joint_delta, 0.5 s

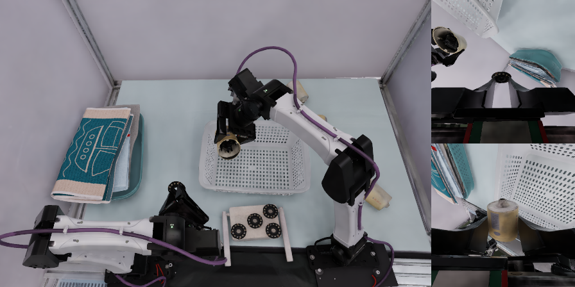R joints 36 111 109 -60 -16 39, 320 13 202, 21 49 -85, 7 -87 -49, 63. L joints -91 66 51 -73 -55 52, 152 157 209, 82 -4 -57, -35 77 -54, 33. Camera -171 24 959, 54 3 -84, -5 -100 -6

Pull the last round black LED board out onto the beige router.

R409470466445494367459 L519544552532606600467
